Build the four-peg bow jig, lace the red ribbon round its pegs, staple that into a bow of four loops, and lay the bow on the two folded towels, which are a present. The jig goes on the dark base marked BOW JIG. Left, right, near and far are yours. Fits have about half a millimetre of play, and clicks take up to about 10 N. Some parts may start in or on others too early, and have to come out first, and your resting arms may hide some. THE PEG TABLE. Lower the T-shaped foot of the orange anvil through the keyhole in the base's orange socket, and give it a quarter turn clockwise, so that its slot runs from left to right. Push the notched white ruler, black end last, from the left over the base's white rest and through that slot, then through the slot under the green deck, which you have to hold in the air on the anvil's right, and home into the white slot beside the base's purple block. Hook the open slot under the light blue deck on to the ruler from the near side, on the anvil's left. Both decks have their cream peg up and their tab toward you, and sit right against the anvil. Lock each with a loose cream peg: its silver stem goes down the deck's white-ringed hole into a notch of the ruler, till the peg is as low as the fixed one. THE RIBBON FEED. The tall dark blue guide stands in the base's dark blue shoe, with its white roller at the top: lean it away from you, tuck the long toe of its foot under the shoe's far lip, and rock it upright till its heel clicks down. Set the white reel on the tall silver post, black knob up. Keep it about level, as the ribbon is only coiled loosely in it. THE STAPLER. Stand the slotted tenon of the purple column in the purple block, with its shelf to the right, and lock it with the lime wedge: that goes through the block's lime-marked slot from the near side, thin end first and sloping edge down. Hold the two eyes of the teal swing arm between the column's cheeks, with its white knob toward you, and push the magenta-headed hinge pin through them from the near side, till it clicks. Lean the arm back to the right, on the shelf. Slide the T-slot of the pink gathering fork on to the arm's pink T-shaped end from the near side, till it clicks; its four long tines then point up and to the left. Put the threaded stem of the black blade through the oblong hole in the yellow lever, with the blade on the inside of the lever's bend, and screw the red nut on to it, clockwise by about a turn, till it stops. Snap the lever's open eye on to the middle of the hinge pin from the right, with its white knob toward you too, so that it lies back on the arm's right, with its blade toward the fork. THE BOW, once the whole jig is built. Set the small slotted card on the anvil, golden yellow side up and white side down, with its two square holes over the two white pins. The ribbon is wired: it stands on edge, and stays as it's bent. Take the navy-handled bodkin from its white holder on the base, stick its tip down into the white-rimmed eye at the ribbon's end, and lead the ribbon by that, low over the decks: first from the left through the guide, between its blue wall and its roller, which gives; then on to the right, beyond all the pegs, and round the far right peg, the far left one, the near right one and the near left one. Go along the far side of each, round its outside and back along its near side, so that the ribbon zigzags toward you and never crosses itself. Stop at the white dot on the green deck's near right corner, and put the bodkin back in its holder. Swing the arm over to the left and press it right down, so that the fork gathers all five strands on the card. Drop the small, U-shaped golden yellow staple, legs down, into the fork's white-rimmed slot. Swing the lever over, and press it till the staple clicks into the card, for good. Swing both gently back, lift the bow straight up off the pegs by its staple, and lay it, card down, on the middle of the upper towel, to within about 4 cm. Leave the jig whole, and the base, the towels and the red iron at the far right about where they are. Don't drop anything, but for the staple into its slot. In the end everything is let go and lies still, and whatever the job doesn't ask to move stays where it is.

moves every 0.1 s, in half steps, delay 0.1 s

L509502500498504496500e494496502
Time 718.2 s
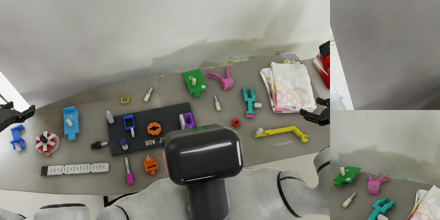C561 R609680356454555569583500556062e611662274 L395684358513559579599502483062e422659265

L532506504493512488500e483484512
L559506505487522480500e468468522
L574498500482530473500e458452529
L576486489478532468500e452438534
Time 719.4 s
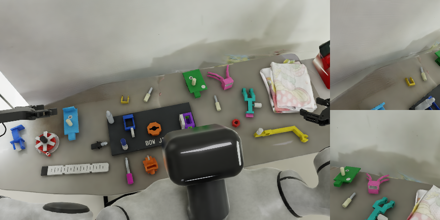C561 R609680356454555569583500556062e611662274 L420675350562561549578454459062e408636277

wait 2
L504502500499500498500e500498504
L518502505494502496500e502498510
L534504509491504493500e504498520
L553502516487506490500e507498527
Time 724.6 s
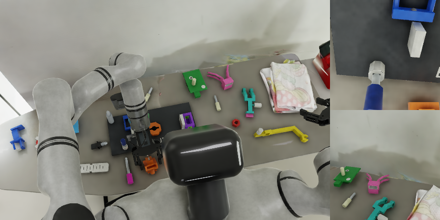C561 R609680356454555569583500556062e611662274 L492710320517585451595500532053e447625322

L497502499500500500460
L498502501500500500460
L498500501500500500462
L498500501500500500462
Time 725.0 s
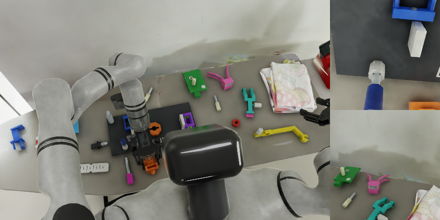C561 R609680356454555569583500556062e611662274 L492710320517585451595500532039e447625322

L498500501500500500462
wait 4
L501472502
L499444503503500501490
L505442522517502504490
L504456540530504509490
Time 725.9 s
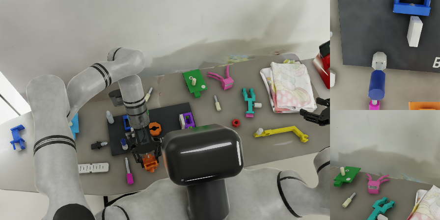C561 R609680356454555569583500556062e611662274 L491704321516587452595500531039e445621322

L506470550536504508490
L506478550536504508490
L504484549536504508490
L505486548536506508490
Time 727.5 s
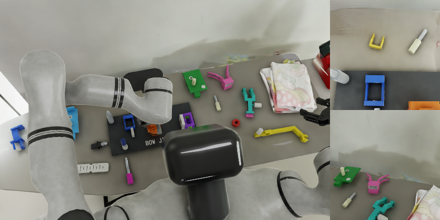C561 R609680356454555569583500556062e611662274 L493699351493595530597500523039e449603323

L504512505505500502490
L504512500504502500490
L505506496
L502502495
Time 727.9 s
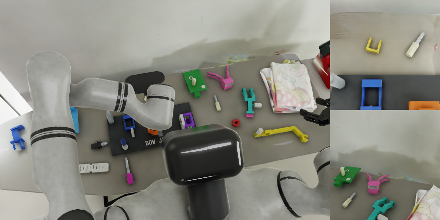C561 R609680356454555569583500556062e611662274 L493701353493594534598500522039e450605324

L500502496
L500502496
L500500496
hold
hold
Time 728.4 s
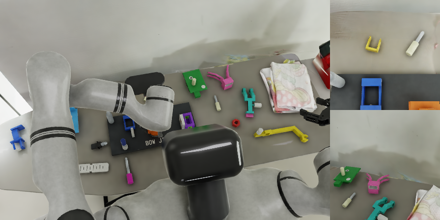C561 R609680356454555569583500556062e611662274 L493701352493594534598500521039e450605324

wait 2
L504500498
L504500498
L503506497
L501512497
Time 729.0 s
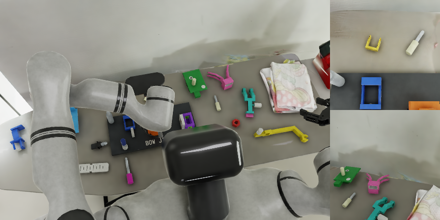C561 R609680356454555569583500556062e611662274 L494701352493594534598499522039e450605324

L499510498
L500512500
L500514500
L499516498
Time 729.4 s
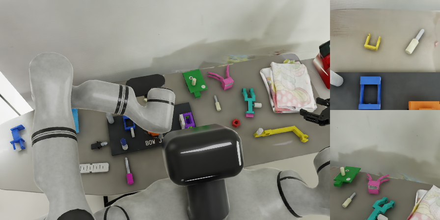C561 R609680356454555569583500556062e611662274 L494703352493594534598499521039e451606324

L500510500
L500504500
hold
hold
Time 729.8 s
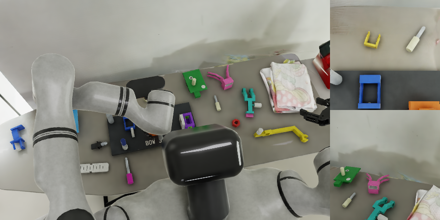C561 R609680356454555569583500556062e611662274 L494705352493594534598499521039e451607324

L500508500
L500514500
L500514500
L500508500
hold
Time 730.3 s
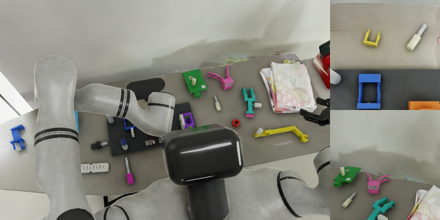C561 R609680356454555569583500556062e611662274 L494707352493594534598499521039e451609324

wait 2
L500500500498516501490
L500500500498532501490
L500500500500536500490
L500500500502538499490
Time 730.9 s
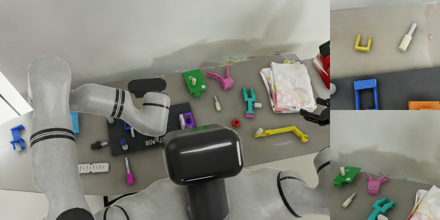C561 R609680356454555569583500556062e611662274 L494707352496594534600500510039e449608324

L500500500499540498490
L500500500499538498490
L500500500499536498490e458508483
L500500500500538500490e460510483
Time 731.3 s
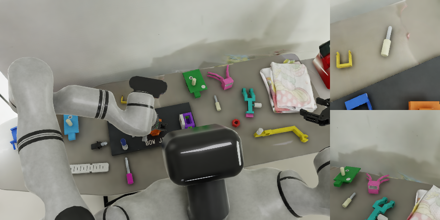C561 R609680356454555569583500556062e611662274 L494707352507594533597500477039e440607321

L500500500499536498490
L500500500499536498490
L500500500499536498490
L500500500499536498490
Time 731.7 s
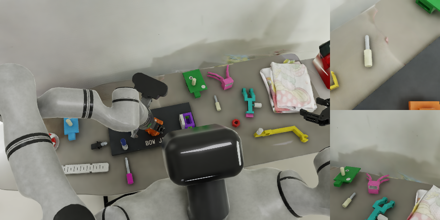C561 R609680356454555569583500556062e611662274 L494707352516594530587501451039e434607318

L500500500499536498490
L500500500499536498490e476508484
L500500500499536498490e478512485
L499502498499534498490
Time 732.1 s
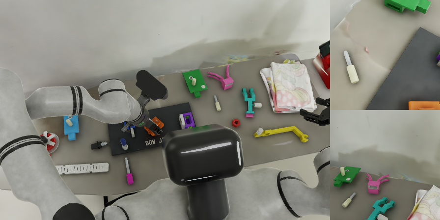C561 R609680356454555569583500556062e611662274 L494707352524594524569500428039e429607315

L500500500500536500490
L500500500500536500490
L500500500499536498490
L500500500499536498490
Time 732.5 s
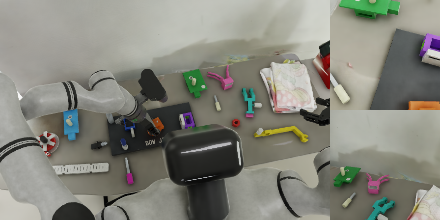C561 R609680356454555569583500556062e611662274 L494707351530594516546501411039e427608314

L500502500499534498490
L500502500498536501490
L500500500498520501490
hold
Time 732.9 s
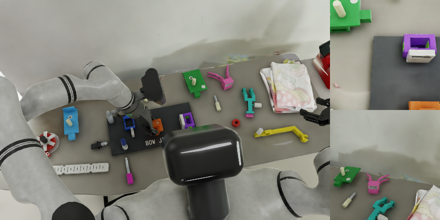C561 R609680356454555569583500556062e611662274 L494707351533594508523500403039e427610314

hold
hold
L500500500500500500514
L500500500500500500510
L500500500500500500508
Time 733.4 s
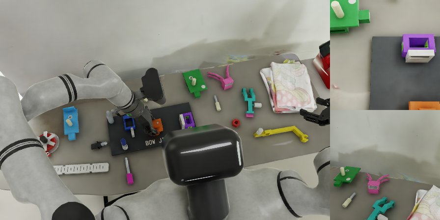C561 R609680356454555569583500556062e611662274 L494707352533594507522500402043e428611314

hold
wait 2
L492482497
L485462496
L477452497
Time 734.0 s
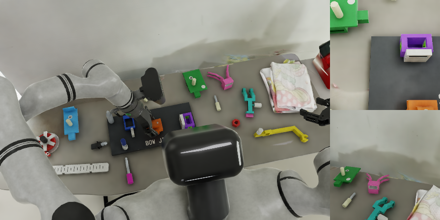C561 R609680356454555569583500556062e611662274 L493705351533594507522499402048e427609313

L474452496
L458462483
L442470473
L437480471
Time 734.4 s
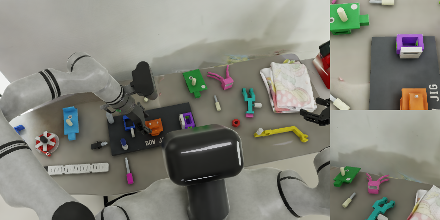C561 R609680356454555569583500556062e611662274 L487696348534594507521500402048e422604308

L439478474
L437478471
L440480472
L439480470
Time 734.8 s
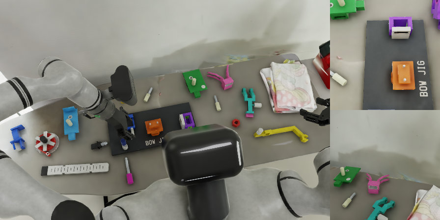C561 R609680356454555569583500556062e611662274 L477693343534594507521500402048e414600299

L441480469
L442484473
L464490483
L472490486
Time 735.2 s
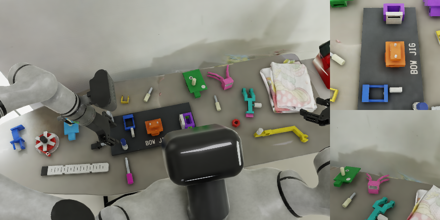C561 R609680356454555569583500556062e611662274 L465689336533594507521500402048e409596288

L474488485
L469490485
L477494486
L482494488
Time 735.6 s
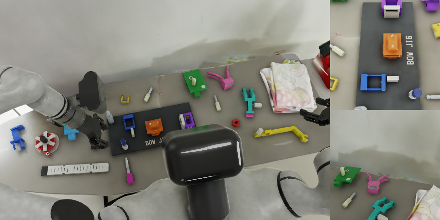C561 R609680356454555569583500556062e611662274 L460687334533594507522500402048e407594283

L485494491
L486494493
L486496493
L487496495
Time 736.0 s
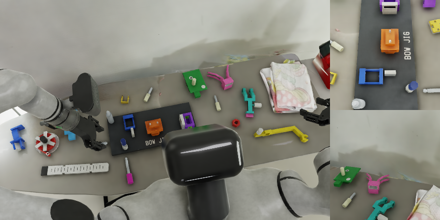C561 R609680356454555569583500556062e611662274 L457686332533594507521500402048e406593281

L489496494
L495496498
hold
hold
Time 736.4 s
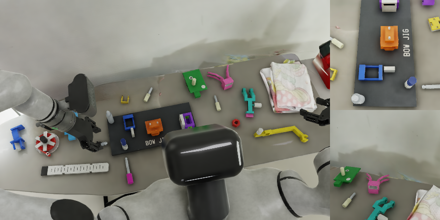C561 R609680356454555569583500556062e611662274 L456685331533594507522500402048e406592279

hold
R494500502e501500502
R482500510498496505500e502500510
R464502522494492511500e505500522
R444500533491490515500e508500534
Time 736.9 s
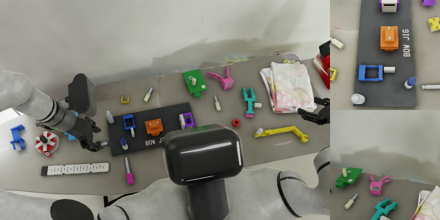C561 R606680358451555568582503557062e612662275 L456685331533594507522500402048e406592279

R428500540489486516500e508500544
R412500543486482517500e509498555
R397498545479480518500e508496564
R385498541477478517500e505492572
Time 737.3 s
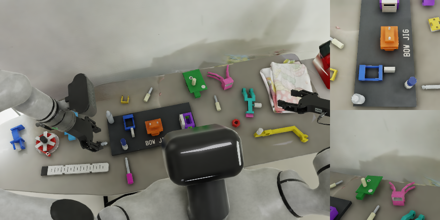C561 R590680365438555556575520563062e613662285 L456685331533594507522500402048e406592279

R377498534475478513500e501490578
R371498525472478510500e498486581
R369500515469476505500e494478587
R373504505467478499500e490472594
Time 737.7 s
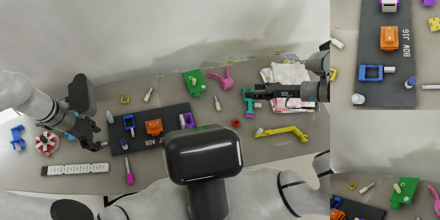C561 R564681370425558533562541567062e613660300 L456685331533594507522500402048e406592279

R381506497466480491500e484466594
R389510491467482484500e480458594
R403514488473486477500e474454590
R419518485475490472500e469450583
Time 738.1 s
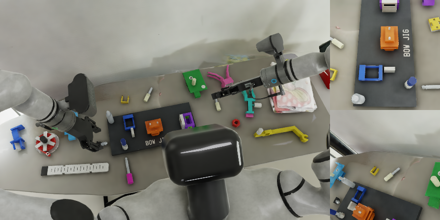C561 R540684368428569507558554561062e610653318 L456685331533594507522500402048e406592279

R434520487479496468500e465444581
R449522494484500463500e462438573
R465522500490504463500e459436566
R479518511497508462500e457434558
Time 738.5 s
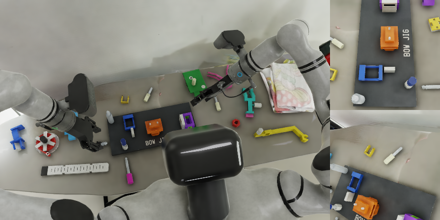C561 R528690365446584493570549553062e603642334 L456685331533594507522500402048e406592279

R491514519503512462500e456434550
R499510529507516462500e456434543
R506504534512516467500e456436534
R509496540514516472500e462440527
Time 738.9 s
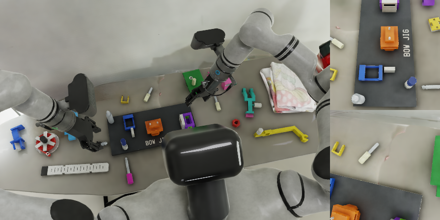C561 R527694368471596498586527544062e594629343 L456685331533594507522500402048e406592279

R511492541516518476500e463444520
R512488543515516478500e468450516
R512486538514514483500e472458510
R508486534514512487500e479466507
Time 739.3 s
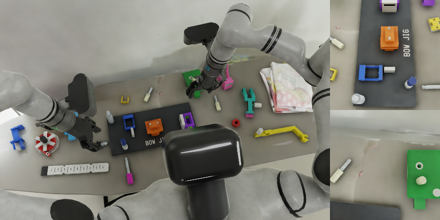C561 R530693376489599510594507534062e587619348 L456685331533594507522500402048e406592279

R507488525511508491500e485476505
R503492516507506495500e490486502
R501496508e498494501
R500498504
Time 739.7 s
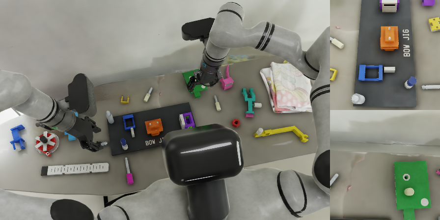C561 R531691380495599516596500529062e584614348 L456685331533594507522500402048e406592279

hold
hold
hold
R499512503500498500474
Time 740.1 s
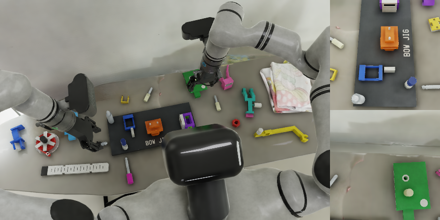C561 R532691380495599516596500528062e584614348 L456685331533594507522500402048e406592279

R498522505500498500474
R499530503500500500484
R499532503
R499532503
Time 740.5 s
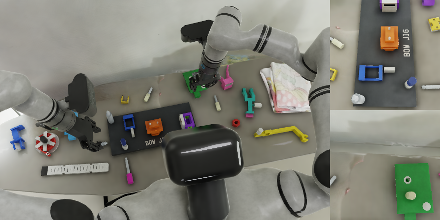C561 R531695382495598517596500529038e584616348 L456685331533594507522500402048e406592279

R498528505
R497526503
R499524503
R500520500
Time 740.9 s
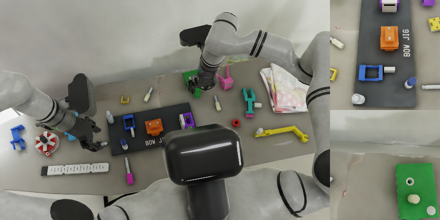C561 R531700383495598517596500529038e583619348 L456685331533594507522500402048e406592279

R501518502
R500518500
R500516500
R500516500
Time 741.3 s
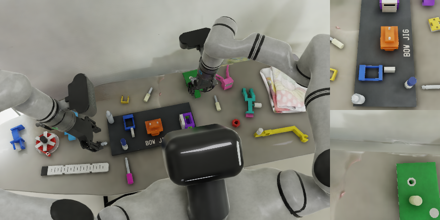C561 R531703383495598517596500529038e583621348 L456685331533594507522500402048e406592279

R501514502
R500514500
R500510500
R500510500
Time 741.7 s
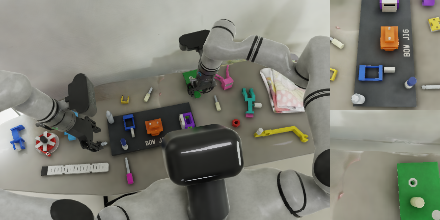C561 R530705384495598517596500529038e582622348 L456685331533594507522500402048e406592279

R501512502
R500512500
R500512500
R500512500
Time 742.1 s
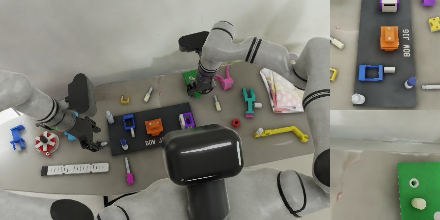C561 R530707384495598517596500529038e582623348 L456685331533594507522500402048e406592279

R500512500
R500512500
R500512500
R500512500
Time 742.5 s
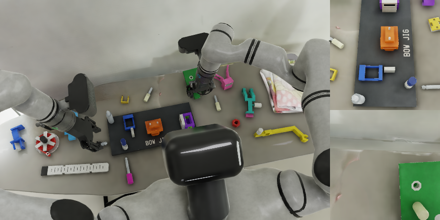C561 R530709384495598517596500529038e581624347 L456685331533594507522500402048e406592279

R502508499
R502504499
R502504499
R502504499500500500463
